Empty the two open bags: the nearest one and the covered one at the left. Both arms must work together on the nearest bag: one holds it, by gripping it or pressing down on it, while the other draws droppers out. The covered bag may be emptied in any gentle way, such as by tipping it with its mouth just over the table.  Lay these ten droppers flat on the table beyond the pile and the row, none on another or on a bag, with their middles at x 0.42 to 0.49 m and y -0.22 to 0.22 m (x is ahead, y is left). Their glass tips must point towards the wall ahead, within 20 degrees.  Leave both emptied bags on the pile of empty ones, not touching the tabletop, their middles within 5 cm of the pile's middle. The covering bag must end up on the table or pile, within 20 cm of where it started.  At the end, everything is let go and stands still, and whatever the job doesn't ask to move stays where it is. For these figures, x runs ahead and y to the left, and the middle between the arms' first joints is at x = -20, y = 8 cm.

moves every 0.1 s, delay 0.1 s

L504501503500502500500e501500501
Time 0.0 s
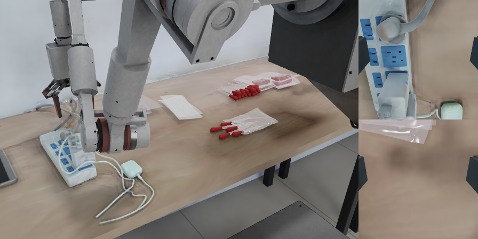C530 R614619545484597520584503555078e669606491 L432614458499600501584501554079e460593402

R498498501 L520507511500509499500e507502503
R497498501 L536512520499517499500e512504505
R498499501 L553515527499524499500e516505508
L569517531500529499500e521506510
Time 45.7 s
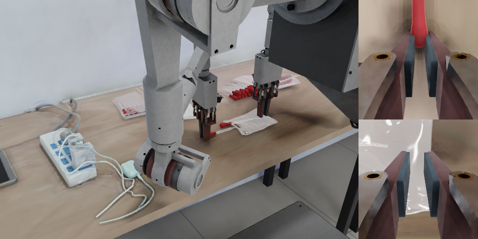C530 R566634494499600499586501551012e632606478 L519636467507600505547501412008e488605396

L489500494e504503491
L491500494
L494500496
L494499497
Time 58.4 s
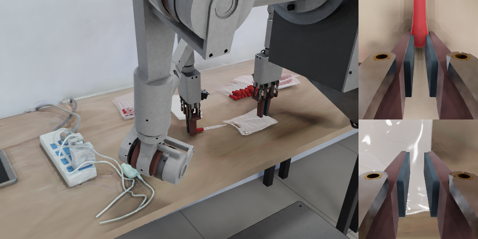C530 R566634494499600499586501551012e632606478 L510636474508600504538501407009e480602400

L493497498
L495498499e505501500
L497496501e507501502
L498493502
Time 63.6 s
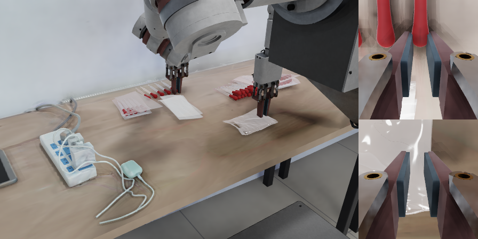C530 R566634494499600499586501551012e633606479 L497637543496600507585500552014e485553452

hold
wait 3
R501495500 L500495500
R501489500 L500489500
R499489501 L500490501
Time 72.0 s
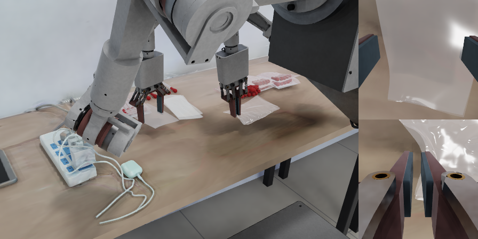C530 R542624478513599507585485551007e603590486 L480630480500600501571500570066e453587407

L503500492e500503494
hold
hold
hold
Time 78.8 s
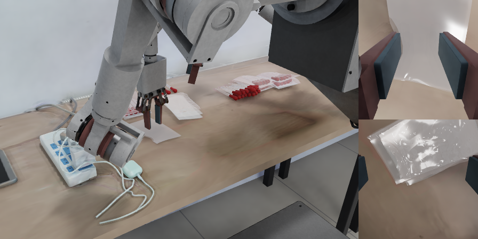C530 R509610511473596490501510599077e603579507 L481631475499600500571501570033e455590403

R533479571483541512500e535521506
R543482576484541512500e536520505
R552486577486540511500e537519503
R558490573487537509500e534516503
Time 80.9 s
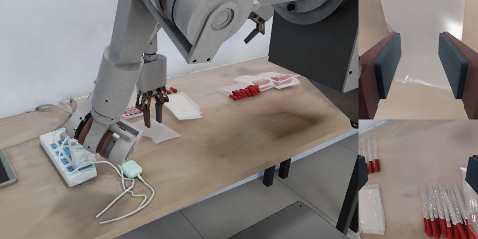C530 R552597570439579508576556532077e632593510 L481630476499600500578500563033e454589404

L498499508500516500500e495493505
L497500508500517501500e493493505
L496500508500518501500e493492506
L496499509500520500500e493491506
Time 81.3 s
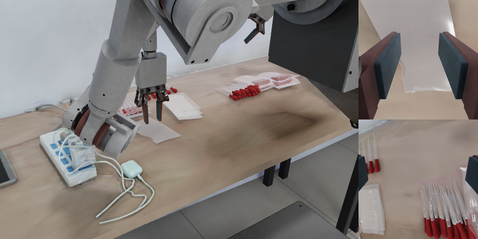C530 R552597570439579508577556532077e632593510 L480630480499600500592501540033e452586407

L495499510500521500500e493490507
L495499511500522500500e492489507
L495499511500523500500e492489508
L494499511500523500500e492489508
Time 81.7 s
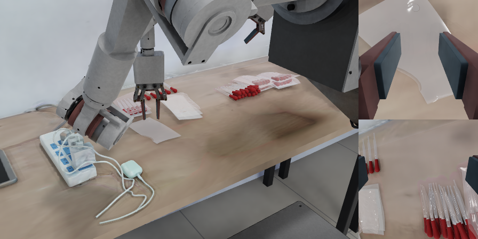C530 R552597570439579508577556532077e632593510 L479629485500600500600500507033e449581410

L493499510500523500500e492488508
L493498511500523501500e492488508
L493498511500523501500e493487508
L492498510500522500500e493488507
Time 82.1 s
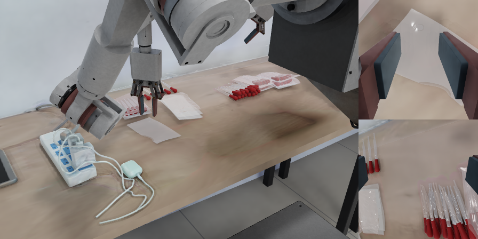C530 R552597570439579508577556532077e632593510 L476629490500600500595500470033e446576413

L492497510500522500500e493488507
L492497510500521500500e494488507
L492497509500520500500e494488506
L492498509500519500500e494488506
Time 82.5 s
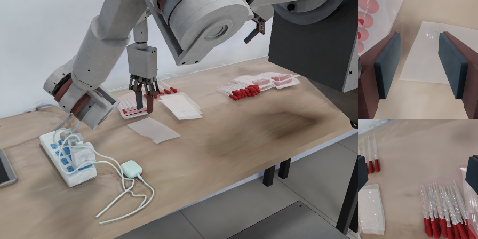C530 R552597570439579508576556532077e632593510 L474628494500600500579500439033e443571416

L492498508500517500500e495489506
L493497507500516500500e496490505
L494497507500514500500e496491505
L494498506500512501500e496492504
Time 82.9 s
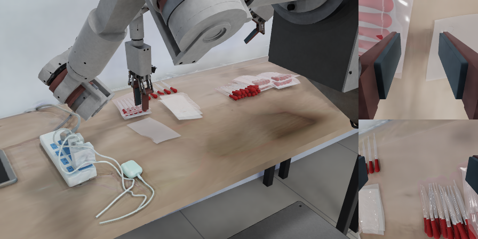C530 R552597570439579508576556532077e632593510 L471627498501600500560500420033e441567418

L494498505500510501500e497493503
L496498504500508500500e497495502
L497499503500506500500e498496501
L498500501500503500500e498498500
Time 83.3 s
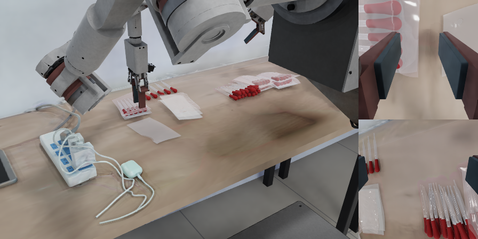C530 R552597570439579508576556532077e632593510 L469626500500600500548500412033e440564420

Le499500499
hold
hold
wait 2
L499506500500501500489
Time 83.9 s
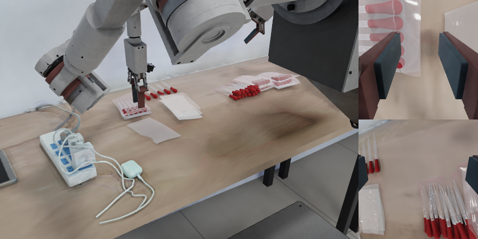C530 R552597570439579508577556532077e632593510 L469626500500600500546500411033e439564420

L498512500500501500489
L497513500500500500492e511518496
L498514500e514521496
L502509499
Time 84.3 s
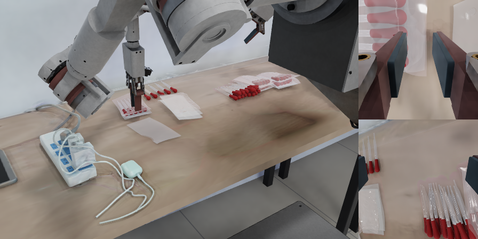C530 R552597570439579508577556532077e632593510 L467630500499600500545501411022e441567419

L501505499
L500505500
L500503500500500500485e508509499
L500501500500500500485e508508499
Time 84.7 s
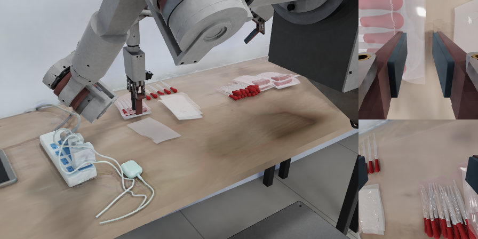C530 R552597570439579508577556532077e632593510 L467632500499600501545501411019e443570418

L502501500500500499492
hold
hold
hold
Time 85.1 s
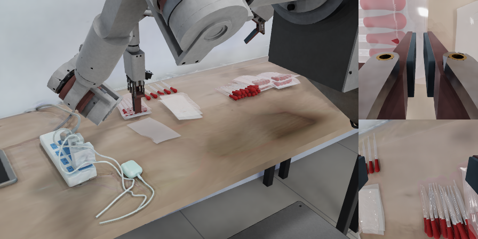C530 R552597570439579508577556532077e632593510 L467632501500600501545501411006e444571418

L500496500
L500492500
L500490503503500502494
L500488506506500503494
L501487505507500503495e505510494
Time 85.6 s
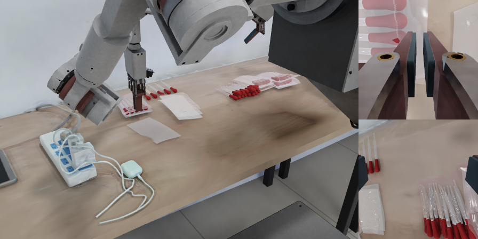C530 R552597570439579508577556532077e632593510 L468630501498600503545504411006e445572418

L501487505507500504495e506511494
L503491504506500503495
L501490505506500503495
L500488505506500503495
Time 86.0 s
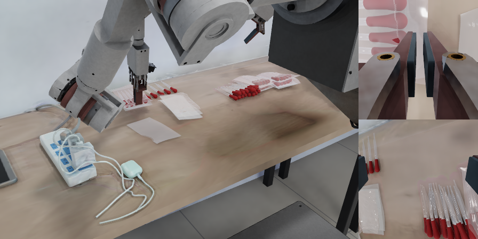C530 R552597570439579508577556532077e632593510 L468625503493599513545515412006e445575415

L501488505507501503495
L501488506507501503495e507510495
L501490504505500503495e510511497
L503496501
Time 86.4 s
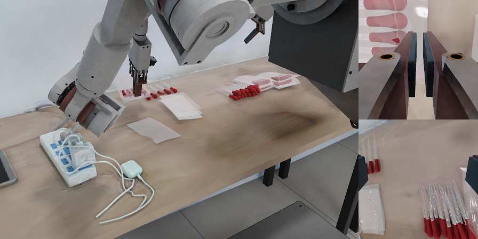C530 R552597570439579508577556532077e632593510 L467619506487596523543526414006e445576414

L501499500
hold
hold
L505502506501499500495e505501504
L522507523502498500495e519501518
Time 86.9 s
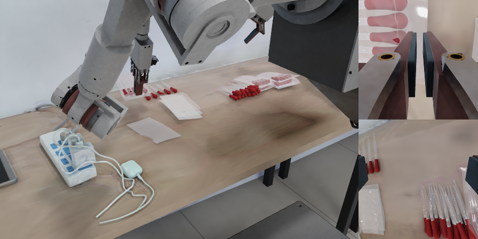C530 R552597570439579508577556532077e632593510 L468618506487596525543528414006e448577415

L543510541502496501495e537500534
L561508553504496502495e553496545
L572503559506497503495e561491547
L576495557507498505495e565485545
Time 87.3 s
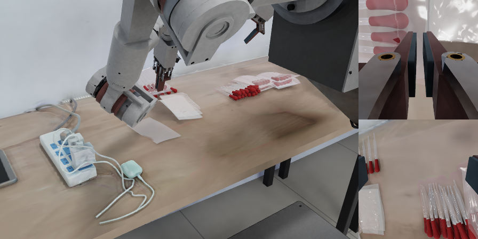C530 R552597570439579508577556532077e632593510 L488623525483594529548533419005e464577428

L572487550508499506495e561482538
L559485538508499504495e549483527
L537488522505500502495e530489515
L514495508e512495506
